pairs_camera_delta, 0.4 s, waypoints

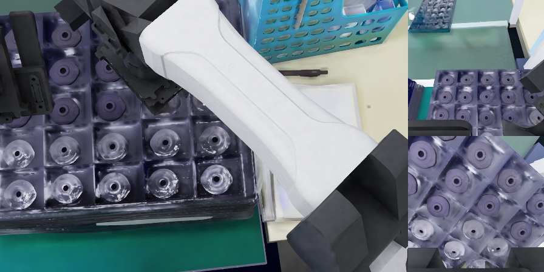R -37 -47 654, -5 12 99, 74 -66 12, 26. L -217 -62 555, -9 -55 83, 99 -9 5, 72. Camera 848, 0 -29 -96

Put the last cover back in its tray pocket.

R: position x=-1 y=-3 z=-11 rotation rx=+1.4 ry=-1.3 rz=-0.2 grip=-1 | L: rotation rx=-0.1 ry=+0.0 rz=+0.0 grip=+1
